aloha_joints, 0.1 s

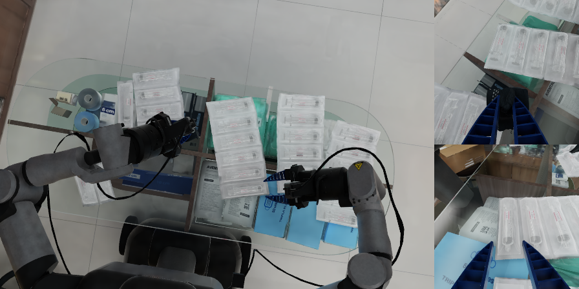R joints -62 -79 85 -68 23 -81 -37, 302 -262 47, -23 79 -58, 96 28 0, 43. L joints -63 53 -48 -111 -111 -65 -99, 434 7 108, 33 -51 -80, -85 -53 0, 17. Camera 362 -84 1259, 4 0 -100, 15 -99 1
[-1.107, 0.921, -0.840, -1.934, -1.941, -1.137, -1.735, 0.17, -1.085, -1.378, 1.489, -1.189, 0.402, -1.409, -0.653, 0.42]

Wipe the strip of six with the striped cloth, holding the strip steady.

[-1.078, 1.004, -0.823, -2.013, -1.881, -1.174, -1.719, 0.10, -1.114, -1.408, 1.480, -1.143, 0.398, -1.487, -0.648, 0.43]
